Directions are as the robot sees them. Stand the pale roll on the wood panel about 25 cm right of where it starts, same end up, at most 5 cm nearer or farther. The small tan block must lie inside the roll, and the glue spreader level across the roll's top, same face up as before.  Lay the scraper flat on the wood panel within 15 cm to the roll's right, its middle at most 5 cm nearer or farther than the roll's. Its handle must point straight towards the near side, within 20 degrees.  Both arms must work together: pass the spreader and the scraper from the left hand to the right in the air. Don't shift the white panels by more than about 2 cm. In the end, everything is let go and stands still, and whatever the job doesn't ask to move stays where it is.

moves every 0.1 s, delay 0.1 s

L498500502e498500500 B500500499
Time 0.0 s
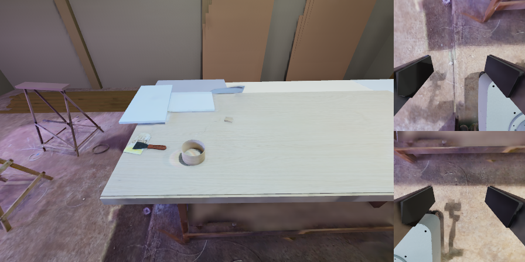C538 R604751287499594534600500502088e611648177 L404752265500594534600500498088e397642159 E500539

R502502497 L490498507503500500500e490499501
R502503497 L483494514505501501500e480498501
R501502498 L475491520507502501500e471497504
R501502498 L470487528510504501500e462495506
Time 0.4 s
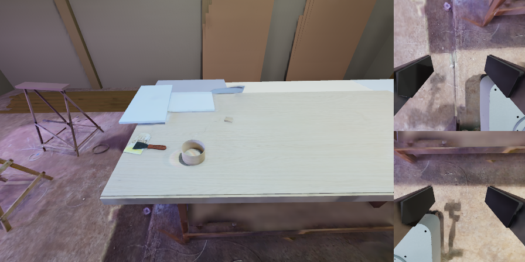C538 R604751287499594534600500502088e611648177 L400750270501592540600500496088e390641161 E500539

R501502499 L466482533511504501500e455492509
L464476538512505500500e448488513
L463470542513507500500e443484516
L463463545514508499500e440479520
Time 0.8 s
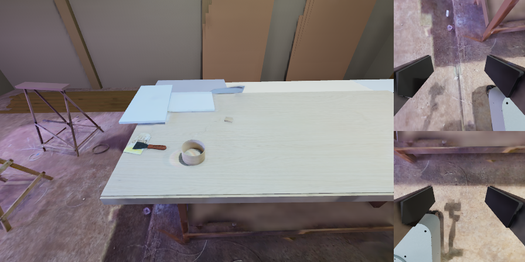C538 R605751287500594534600500502088e611648177 L386740287506582556599501488088e369636166 E500539

L467457546514509498500e438473524
L469450547514510498500e437467529
L474444547513511497500e438460533
L480439545512512496500e441454537
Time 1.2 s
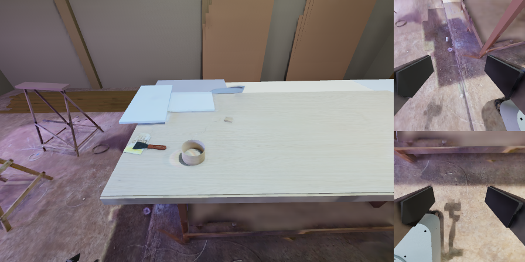C538 R605751287500594534600500502088e611648177 L375720307520568571596499474088e343622177 E500539

L485433543512513495500e446448539
L491429539511514495500e450442542
L497428534510515495500e457438544
L503425531508515493500e465434547
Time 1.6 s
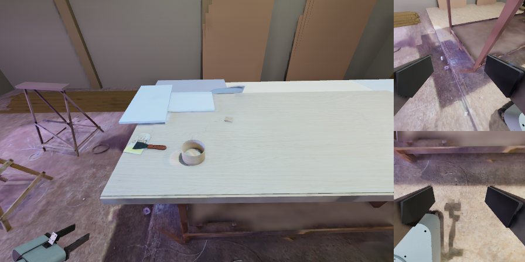C538 R604751287500594534600500502088e611648177 L373690323541552575589495454088e322599194 E500539

L508425526506516494500e473432547
L512426521505517494500e481432546
L516428516503516494500e489432545
L519431512502515495500e496433543
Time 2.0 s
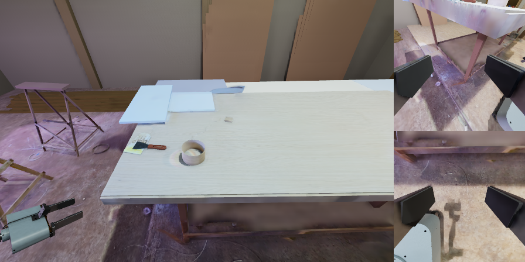C538 R604751287500594534600500502088e611648177 L379658332564541565574490434088e313572213 E500539

L522436508501514495500e502437540
L522441505500514496500e508442537
L522444503500513497500e512446533
L522452500499511497500e514452530
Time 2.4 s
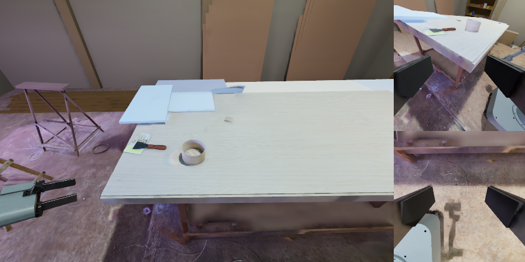C538 R604751287500594534600500502088e611648177 L389632334579535551558485420088e315547229 E500539

L521458499498510497500e515459526
L518465499498509498500e515467521
L515472499499507498500e513474516
L511480499500505499500e510481512
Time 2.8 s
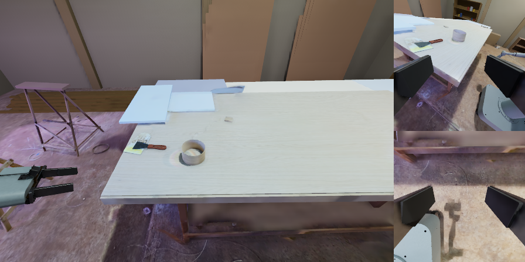C538 R604751287500594534600500502088e611648177 L396617333586533539547479414088e320532238 E500539

L507488499e506489506
L503494500e503495502
L501497501
L501498501
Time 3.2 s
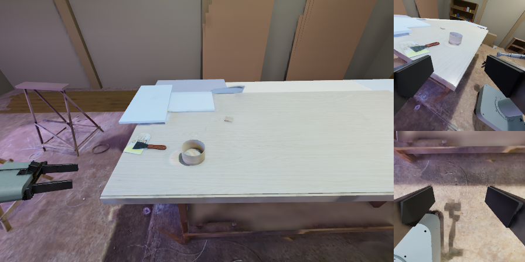C538 R604751287500594534600500502088e612648178 L398615332587533537545479413088e322528240 E500539

L501498501
L501497502
L501497501
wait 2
R502499500e502500499
R510497500e509498499
R520495500501502500500e518497498
R530492501502503500500e526494496
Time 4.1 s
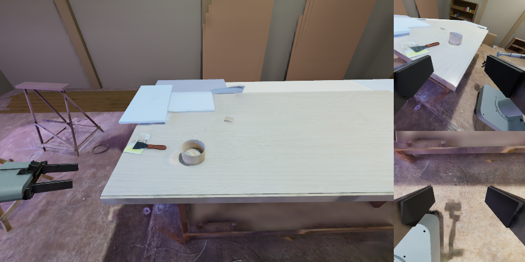C538 R609750287500594535600500500088e616647177 L398615332587533537545479413088e322528240 E500539

R539489501502502500500e534491496
R547484503502503500500e542488497
R553479504502503500500e548483497
R557474504503503500500e553477496
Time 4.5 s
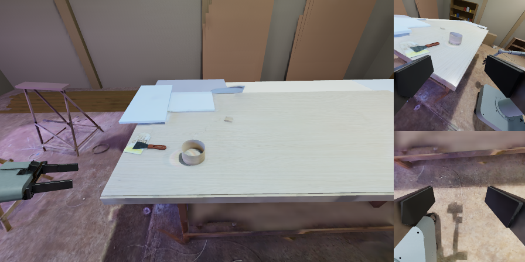C538 R627743288500593538600501496088e633641176 L398615332587533537545479413088e322528240 E500539

R559468504503503500500e557471496
R562461504503503500500e560464498
R561455506503503500500e561457500
R557450506502503501500e561450503
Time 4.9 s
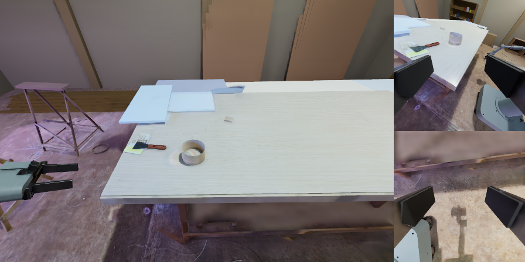C538 R652727291501591542599504491088e657626175 L398615332587533537545479413088e322528240 E500539

R553445507501502501500e559443505
R549440507501502501500e555436508
R542436508501502502500e550429510
R535434508499502502500e544423514
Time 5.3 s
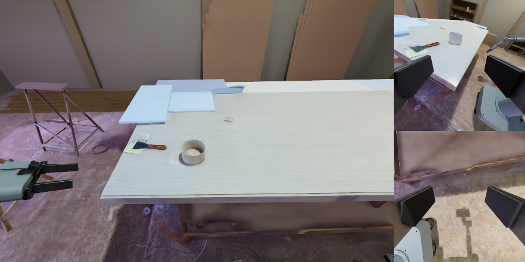C538 R671701294499590544599508487088e680600179 L398615332587533537545479413088e322528240 E500539

R529433508498502502500e537420518
R521432508498502502500e529416520
R514434508497503501500e520414522
R507436508496503501500e512415525
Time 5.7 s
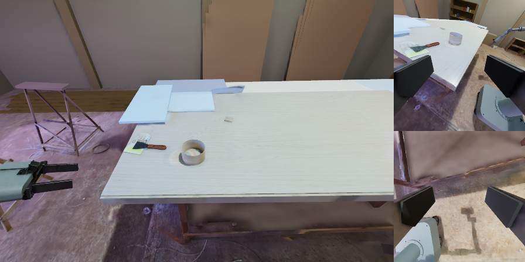C538 R679673298496591541598512482088e693565187 L398615332587533537545479413088e322528240 E500539

R503435510497503501500e503414526
R495443506495504502500e495417529
R492445507495504501500e487421529
R488450507495504500500e481427529
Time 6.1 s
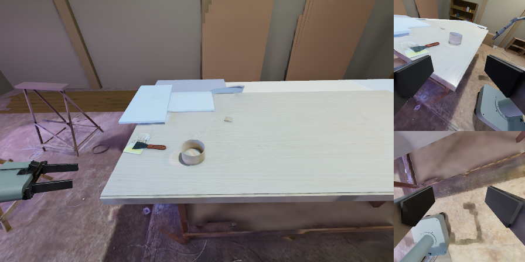C538 R677646302495593536596515475088e692531198 L398615332587533537545479413088e322528240 E500539

R485455506495505500500e476433529
R483459506496505500500e472439527
R482464506496505500500e469446526
R482470505496505499500e469454524
